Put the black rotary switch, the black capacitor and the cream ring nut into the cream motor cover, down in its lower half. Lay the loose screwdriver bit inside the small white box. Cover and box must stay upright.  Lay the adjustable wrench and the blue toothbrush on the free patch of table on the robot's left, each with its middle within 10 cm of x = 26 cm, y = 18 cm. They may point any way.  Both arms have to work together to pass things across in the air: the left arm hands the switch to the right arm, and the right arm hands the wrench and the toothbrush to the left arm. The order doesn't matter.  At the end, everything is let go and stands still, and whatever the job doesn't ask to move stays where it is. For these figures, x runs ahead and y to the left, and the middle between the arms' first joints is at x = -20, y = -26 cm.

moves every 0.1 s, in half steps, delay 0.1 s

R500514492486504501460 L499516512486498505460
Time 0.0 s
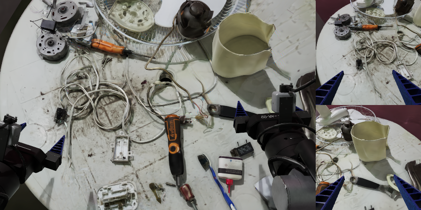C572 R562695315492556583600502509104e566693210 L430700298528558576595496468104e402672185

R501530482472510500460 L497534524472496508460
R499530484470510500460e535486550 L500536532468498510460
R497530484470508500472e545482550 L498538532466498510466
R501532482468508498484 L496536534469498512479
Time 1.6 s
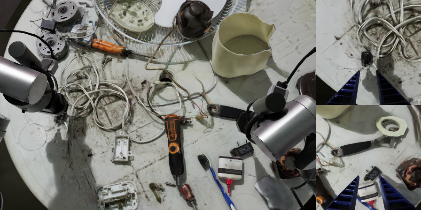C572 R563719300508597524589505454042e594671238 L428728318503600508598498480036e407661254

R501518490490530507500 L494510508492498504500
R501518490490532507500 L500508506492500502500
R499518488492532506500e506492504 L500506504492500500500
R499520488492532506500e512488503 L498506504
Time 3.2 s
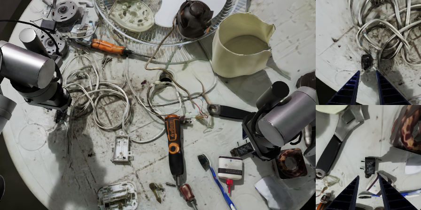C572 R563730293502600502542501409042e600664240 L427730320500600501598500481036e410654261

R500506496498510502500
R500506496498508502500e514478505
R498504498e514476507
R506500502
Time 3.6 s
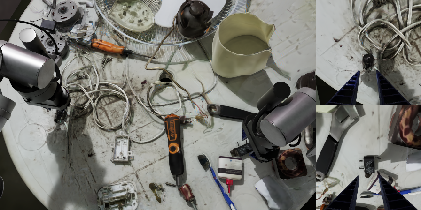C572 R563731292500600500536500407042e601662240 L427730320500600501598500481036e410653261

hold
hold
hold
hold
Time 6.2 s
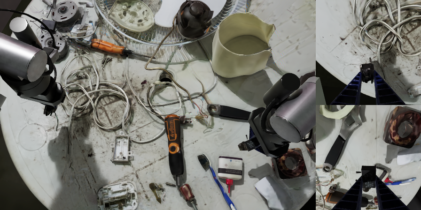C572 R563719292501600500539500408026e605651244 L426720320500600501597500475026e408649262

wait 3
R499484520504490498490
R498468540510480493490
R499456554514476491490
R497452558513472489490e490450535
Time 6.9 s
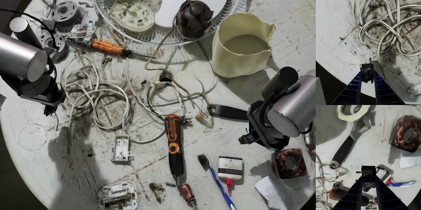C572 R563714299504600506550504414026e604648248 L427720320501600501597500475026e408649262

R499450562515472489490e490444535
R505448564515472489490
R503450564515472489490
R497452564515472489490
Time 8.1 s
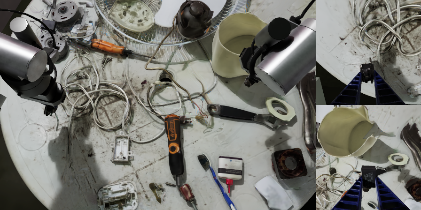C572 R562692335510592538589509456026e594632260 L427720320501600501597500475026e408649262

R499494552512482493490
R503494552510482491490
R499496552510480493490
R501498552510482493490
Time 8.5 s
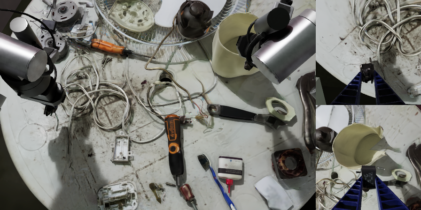C572 R561690346508588547595508471026e590631263 L427720320501600501597500475026e408649262

R501500552510482493490
R499498554510482493490
R501500552510482491490
R501502552510482491490
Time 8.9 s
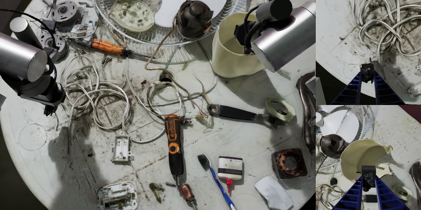C572 R560690358505584555599504485026e586632265 L427720320501600501597500475026e408649262

R503512550510480493490
R503518550512480493490
R504536534506490496490
R503552520
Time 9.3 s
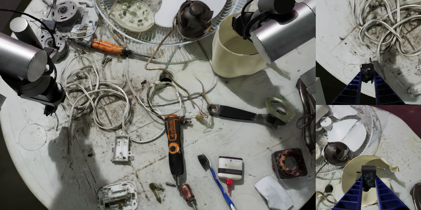C572 R560692367500579561600501498026e582633266 L427720320501600501597500475026e408649262

R505556512
R506556508
R506558506
R506558502
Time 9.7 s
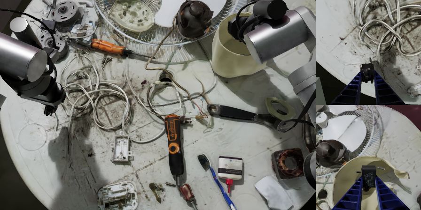C572 R559703370500579561600501498026e576638268 L427720320501600501597500475026e408649262

R506554500
R506550502
R504540500
R506534498e488522497
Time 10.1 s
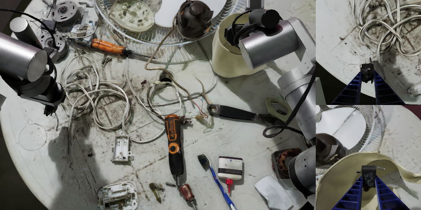C572 R559712371501579561600501498026e572642268 L427720320501600501597500475026e408649262

R504520498500500498516
R500510496500500502516
R502502498500500500513
R506502498
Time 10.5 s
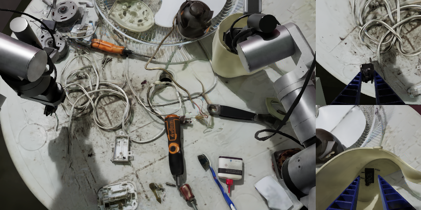C572 R560716371501579561600500498041e570644268 L427720320501600501597500475026e408649262

R504502498
hold
R504502500
R504472492496500500500
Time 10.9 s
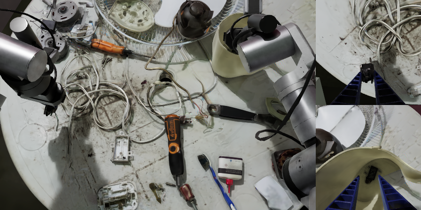C572 R560716371501579561600500498041e571644268 L427720320501600501597500475026e408649262

R499444482494502500500
R495408478494504500500
R490396468492502500500
R490398455492502502500
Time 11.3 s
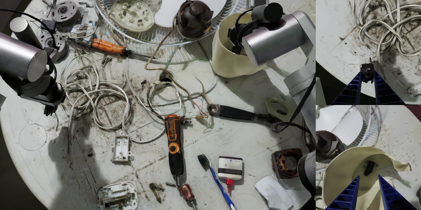C572 R561701364503584555600500495041e578638267 L427720320501600501597500475026e408649262

R491412438492502500500
R491436446494500500500
R492452458496500500500
R497474476
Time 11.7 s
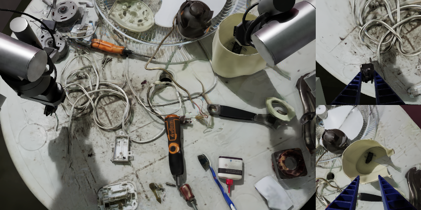C572 R560687353504587550600499493041e586632265 L427720320501600501597500475026e408649262

R496488496
Re498508500
hold
R496502500
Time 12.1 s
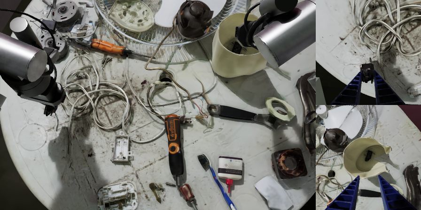C572 R560685352504586550600499493041e587632265 L427720320501600501597500475026e408649262

hold
hold
hold
hold
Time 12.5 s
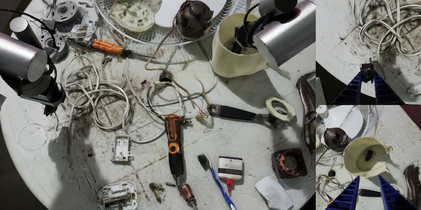C572 R559686352504587550600500493041e587632264 L427720320501600501597500475026e408648263

R493496490498498506509 L518484501494488496490
R489494481495498510509 L534468504490476493490
R491494476493498512505 L542460508489472491490
R489494477493496512500 L540462506487472491490
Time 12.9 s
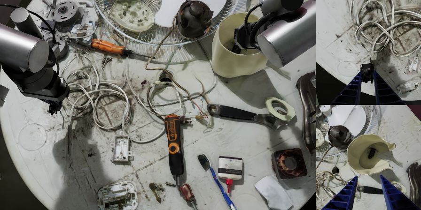C572 R557685350499588548600505495049e588632264 L431715320504600496599495486026e411647265

R489496477493498512500 L544466506487472491490e530464528
R487496479493498512500 L544468506487470491490e527462527
R487498479493498512500 L536472506488470495490
R487498479495498514500 L546476503488470493490
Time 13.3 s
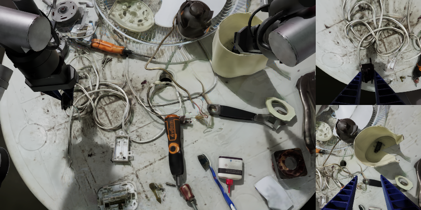C572 R554684345489590543599514496049e590632263 L441708321513598488599488508026e418641271

R487498479493496514500 L552480503487470491490
R485500481493496512500 L550480505487470489490
R483500481493498512500 L552484503485470491490e533478516
R483502479493498512500 L552488503485470491490e529480512
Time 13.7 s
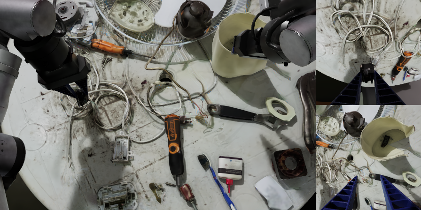C572 R550684340478590537597525498049e592633262 L454703322525595482592482534026e426638275

R483502483493498512500 L548494503488472493490
R483504483493496512500 L552496503488470493490
R481504485493496514500 L554496503489472491490
R479506483491498515500 L556496503489472491490
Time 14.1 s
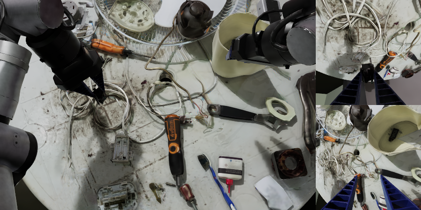C572 R546684337469590532595533499049e592635261 L464702322533592480583482553026e431637276

R479506485493498512500 L554500501487472491490
R477508485493496512500 L556500501487474491490
R477508485493498512500 L552500501487472491490
R477508485493498512500 L556500501487472491490
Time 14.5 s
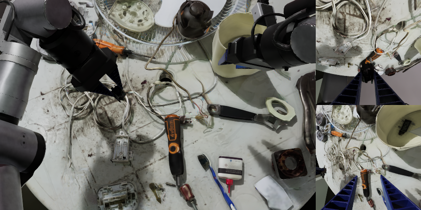C572 R541685334459588526591542500049e591637261 L477701323545587480566482573026e433639277

R477508487493498514500 L556500501487474491490
R477508489493498512500 L556498501487474491490e492512496
R477508489493498512500 L554500501489472491490e486514493
R475508487493496512500 L546506501490474495490
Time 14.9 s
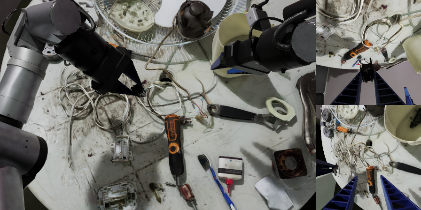C572 R535686331451584521586551499049e590639261 L489700324555582483548486586026e433642276

R479510487493496512500 L552502499487474491490
R477508487493498512500 L558498501487472491490
R477508487491498513500 L556500499487474491490
R475508487493496512500 L556498499489474491490
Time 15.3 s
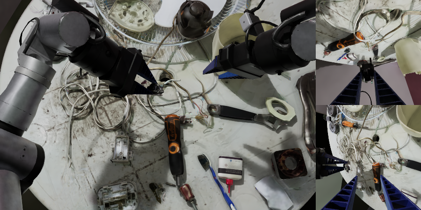C572 R530688328443581515581558498049e589642262 L501700324563577488529492595026e431647274

R477508489493498512500 L554500499489474491490
R477510489493498514500 L554500499489476491490
R477510489493498514500 L544500500490480493490
R479510489491498513500 L534500500494484494490
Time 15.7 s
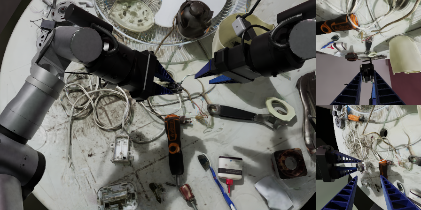C572 R525690326435575510575566497049e586644262 L512699324569572494510499599026e430651272

R471516490493498510500 L514502501498492498490
R463524490495498510500 L504502498
R464526492496498508500
R472524498
